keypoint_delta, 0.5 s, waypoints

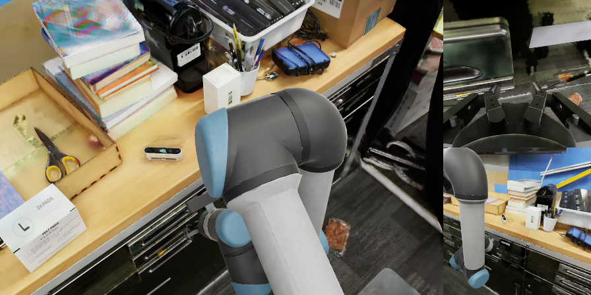R -52 1046 547, -29 83 48, 86 0 52, 60. Camera 1176, 0 80 61, 100 0 0

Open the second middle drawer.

R508499507
